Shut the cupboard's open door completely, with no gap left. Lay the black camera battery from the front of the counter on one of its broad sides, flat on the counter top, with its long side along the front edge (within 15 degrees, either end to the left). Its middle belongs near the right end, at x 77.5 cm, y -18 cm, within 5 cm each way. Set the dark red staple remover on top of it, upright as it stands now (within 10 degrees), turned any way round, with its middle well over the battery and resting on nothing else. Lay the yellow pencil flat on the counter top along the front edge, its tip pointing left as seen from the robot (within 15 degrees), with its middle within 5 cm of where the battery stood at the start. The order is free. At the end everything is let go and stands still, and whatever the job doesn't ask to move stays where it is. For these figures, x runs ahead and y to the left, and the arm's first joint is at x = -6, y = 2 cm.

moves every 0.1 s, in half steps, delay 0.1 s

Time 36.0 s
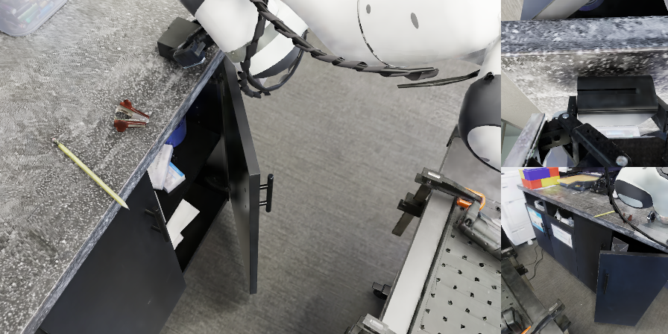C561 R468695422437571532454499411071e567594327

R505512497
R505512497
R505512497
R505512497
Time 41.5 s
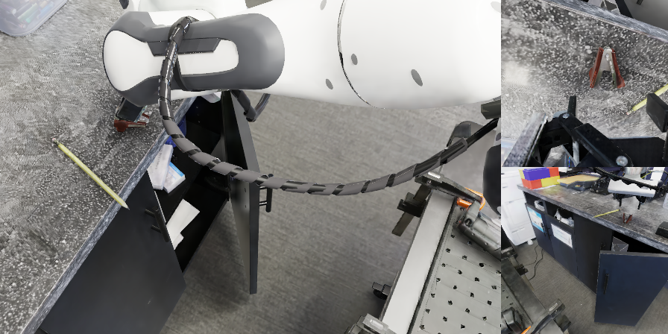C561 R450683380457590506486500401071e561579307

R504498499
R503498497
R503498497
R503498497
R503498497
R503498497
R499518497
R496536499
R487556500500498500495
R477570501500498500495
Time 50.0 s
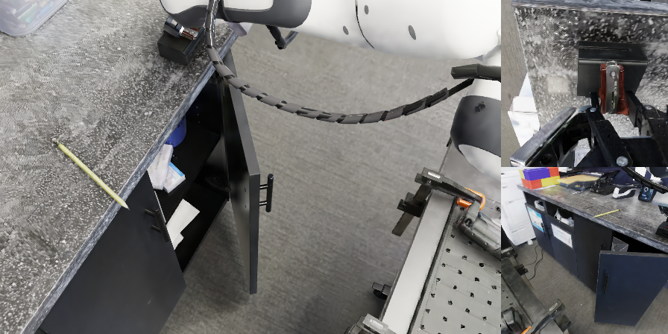C561 R465686422461590517462501408029e566594326

R494506505
R494506505
R497506503
R499506502
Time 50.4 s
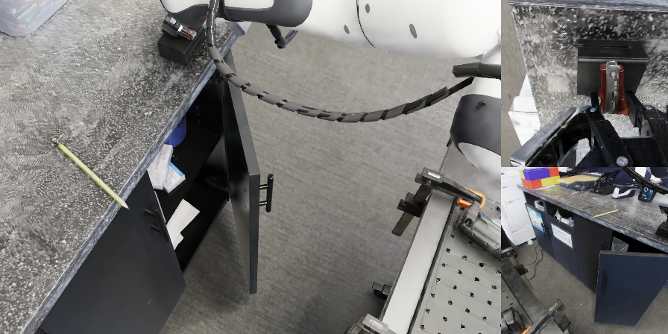C561 R464686423459590517460500408029e567595327

R500506500
R501506498
R501506496
R503506497
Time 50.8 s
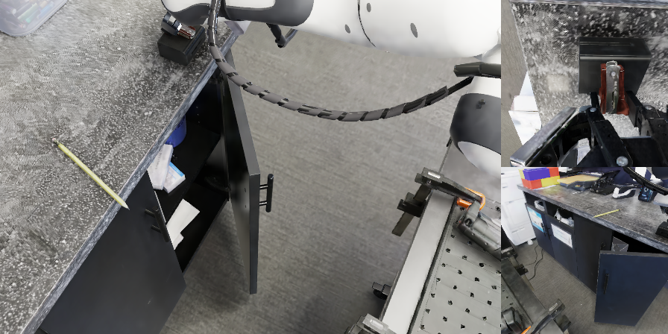C561 R464686423459590517460500408029e567595327

R503506497
R503506497
R503506497
R503506497
R503504497498500499532
R503504497498500499532
R503504497498500499532
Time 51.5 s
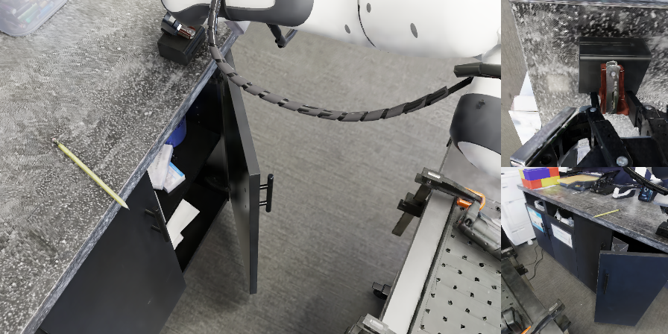C561 R464687423459590517460499408037e567596327

R503502499500500500523
R500494500500500500515
R497486503502500501506
R494480505
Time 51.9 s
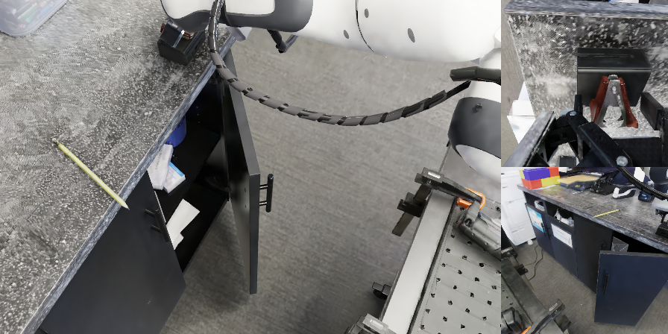C561 R465689422460590516460499408060e567596327

R494480505
R497482503
R501486503
R503492503
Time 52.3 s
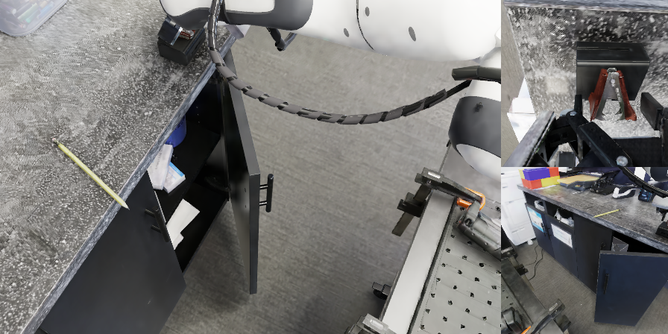C561 R464687423459590517461499408060e567596327

R504498501
R506502500
R516480495
R524456491
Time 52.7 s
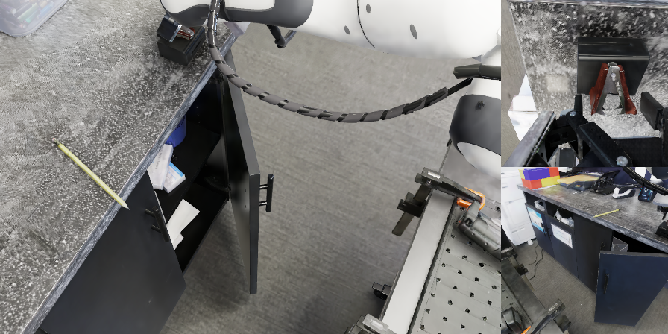C561 R464686423459590517461499408060e567594327

R546446474503494497492
R564444455506488494492
R570454442507486492494
R581478427508482488488
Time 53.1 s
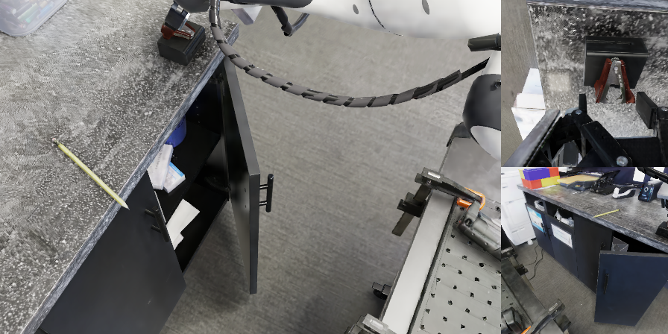C561 R470679422460590518463503407052e567584324

R588496419509478486488
R594510414511476485490
R579510428510480488500
R576510430510478488487
